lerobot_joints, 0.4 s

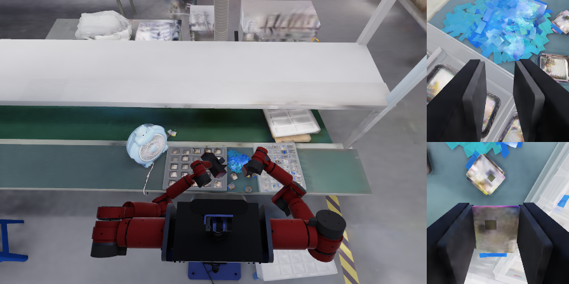R joints 146 -95 36 79 45 -115 -145, 380 -219 82, -1 0 -100, 46 -89 0, 28. L joints -102 -118 146 -82 6 74 -2, 429 -40 78, 34 -53 -78, -84 -55 1, 19. Camera -99 12 1324, 48 0 -88, 1 -100 0
{"right_j1.pos": 145.9, "right_j2.pos": -95.3, "right_j3.pos": 36.3, "right_j4.pos": 79.4, "right_j5.pos": 44.6, "right_j6.pos": -114.9, "right_j7.pos": -144.8, "right_grip.pos": 36, "left_j1.pos": -102.4, "left_j2.pos": -118.4, "left_j3.pos": 146.1, "left_j4.pos": -82.3, "left_j5.pos": 6.0, "left_j6.pos": 73.7, "left_j7.pos": -2.3, "left_grip.pos": 25}

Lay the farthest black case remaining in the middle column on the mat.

{"right_j1.pos": 146.8, "right_j2.pos": -105.6, "right_j3.pos": 31.7, "right_j4.pos": 72.0, "right_j5.pos": 43.3, "right_j6.pos": -112.0, "right_j7.pos": -139.2, "right_grip.pos": 27, "left_j1.pos": -105.6, "left_j2.pos": -116.4, "left_j3.pos": 138.9, "left_j4.pos": -84.1, "left_j5.pos": 14.4, "left_j6.pos": 79.3, "left_j7.pos": -13.1, "left_grip.pos": 32}
